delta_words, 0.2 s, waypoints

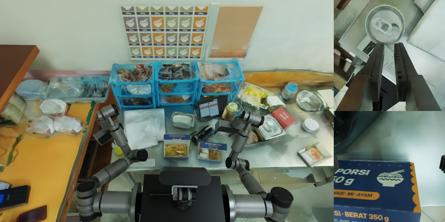R 341 1112 560, -11 98 15, 98 13 -12, 92. L -341 1096 508, 0 100 1, 73 -1 68, 10. Camera 1284, -1 83 56, 100 1 0

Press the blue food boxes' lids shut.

R left 36 up 13 near 3 tipnear 5 tipright 3 L close 1
